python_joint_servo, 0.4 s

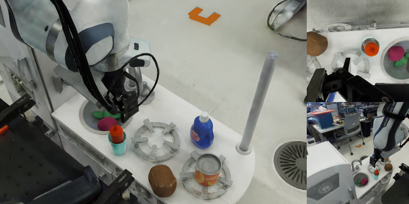R joints 15 53 -3 -115 9 165 5, 521 106 186, -6 0 -100, 1 100 0, 87. Camera 168 -352 918, 47 43 -77, 67 -74 0
arm.servo_j([0.263, 0.926, -0.051, -2.006, 0.150, 2.872, 0.093])
arm.gripper.move(0.087)

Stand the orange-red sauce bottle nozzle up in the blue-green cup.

finish()
